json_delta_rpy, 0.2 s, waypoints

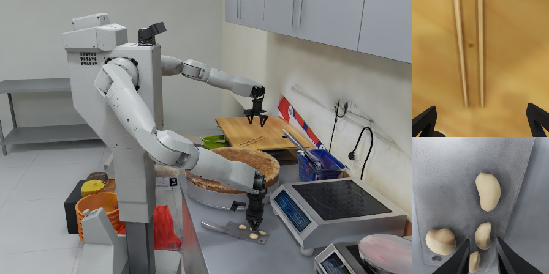R 609 -301 28, 1 0 -100, 16 99 0, 26. L 617 593 201, 0 -3 -100, -76 65 -2, 89. Camera 563 -1684 935, -11 93 -34, 99 12 0

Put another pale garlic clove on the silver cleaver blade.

{"right": {"rotation": {"roll": 0.0, "pitch": -0.1, "yaw": 0.1}, "grip": 0.31}, "left": {"rotation": {"roll": 0.1, "pitch": 0.0, "yaw": -0.1}, "grip": 1.00}}
